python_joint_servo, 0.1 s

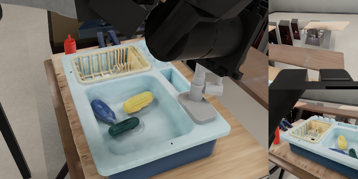R joints -41 130 131 -33 -54 -25, 513 -282 240, 91 28 -31, 28 -96 -4, 0. Camera 240 -541 460, 28 72 -63, 93 -37 -1
arm.servo_j([-0.722, 2.269, 2.285, -0.577, -0.947, -0.430])
arm.gripper.move(0.000)

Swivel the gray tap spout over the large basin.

arm.servo_j([-0.715, 2.316, 2.314, -0.600, -0.953, -0.419])
